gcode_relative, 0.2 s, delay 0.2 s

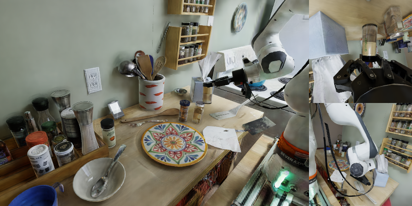R 418 -162 162, 80 43 -41, -40 90 17, 51. Camera 24 616 467, 64 -62 -46, -69 -73 3

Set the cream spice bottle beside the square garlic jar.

G91 G1 X0.9 Y2.2 Z-9.7 A-0.6 B-2.2 C1.8 S11.3
